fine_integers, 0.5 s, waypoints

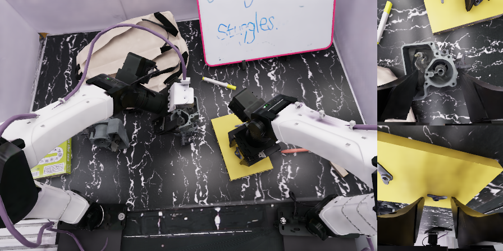R 186 -115 35, 1 1 -100, -87 -48 -1, 54. L 277 66 94, 2 -73 -69, -100 -2 -1, 82. Camera 9 -19 717, 36 8 -93, 2 -100 -8
18640,-11463,3504,-26961,15882,-53,5407,27687,6609,9418,17609,-17318,7681,8207

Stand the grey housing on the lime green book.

18671,-11552,2993,-26915,16274,82,5356,27546,6777,7799,18247,-17312,7475,8142
